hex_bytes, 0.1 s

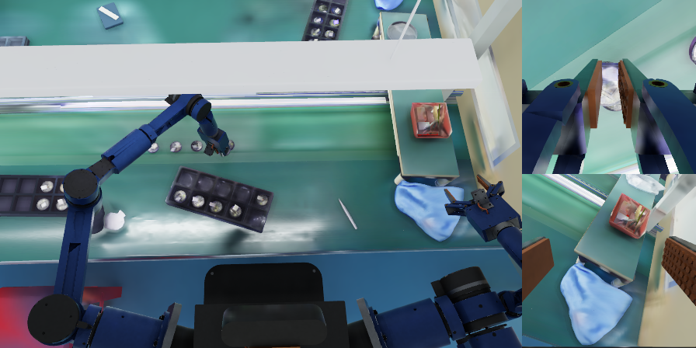R 519 937 351, -5 60 80, 88 -35 32, 75. L -136 1232 585, 6 99 10, -86 0 51, 12. Camera 1295, 0 93 38, 100 0 0

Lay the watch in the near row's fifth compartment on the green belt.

8008008008008008000007CB8D38177E87FF70CFFF
